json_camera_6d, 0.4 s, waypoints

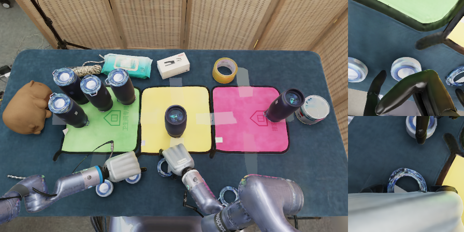R -24 187 835, -41 51 76, -45 -83 32, 79, tips -11 84 132, -20 148 143, -27 81 91, -40 84 74, -56 80 64. L -155 214 822, 15 64 75, 91 -39 15, 73, tips 21 81 132, 34 142 144, 34 79 85, 49 83 74, 61 81 59. Camera 865, 0 -35 -94
{"right": {"position": [-0.024, 0.187, 0.835], "rotation": [-0.795, 0.210, -0.570, -0.451, -0.833, 0.322], "gripper": 0.079, "thumb": [-0.011, 0.084, 0.132], "index": [-0.020, 0.148, 0.143], "middle": [-0.027, 0.081, 0.091], "ring": [-0.040, 0.084, 0.074], "little": [-0.056, 0.080, 0.064]}, "left": {"position": [-0.155, 0.214, 0.822], "rotation": [-0.387, -0.660, 0.643, 0.909, -0.390, 0.147], "gripper": 0.073, "thumb": [0.021, 0.081, 0.132], "index": [0.034, 0.142, 0.144], "middle": [0.034, 0.079, 0.085], "ring": [0.049, 0.083, 0.074], "little": [0.061, 0.081, 0.059]}}

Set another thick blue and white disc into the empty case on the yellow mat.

{"right": {"position": [-0.024, 0.189, 0.839], "rotation": [-0.794, 0.222, -0.567, -0.460, -0.828, 0.320], "gripper": 0.086, "thumb": [-0.011, 0.084, 0.131], "index": [-0.020, 0.147, 0.143], "middle": [-0.027, 0.081, 0.091], "ring": [-0.040, 0.084, 0.074], "little": [-0.056, 0.080, 0.064]}, "left": {"position": [-0.154, 0.214, 0.824], "rotation": [-0.390, -0.659, 0.643, 0.908, -0.392, 0.148], "gripper": 0.040, "thumb": [0.019, 0.087, 0.127], "index": [0.035, 0.134, 0.144], "middle": [0.034, 0.079, 0.085], "ring": [0.049, 0.083, 0.074], "little": [0.061, 0.081, 0.059]}}
